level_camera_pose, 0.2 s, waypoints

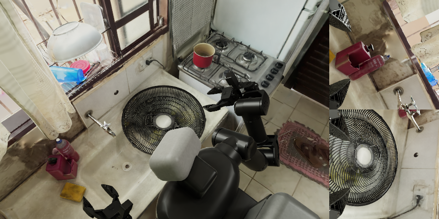R 206 920 705, -76 60 27, 35 2 94, 92. L -324 1005 274, -73 -3 68, 59 46 66, 92. Camera 1265, 0 82 58, 100 0 0
R552730426424560527535502594092 L419751318427497568559546566092

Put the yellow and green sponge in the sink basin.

L420756312426497568561539569092
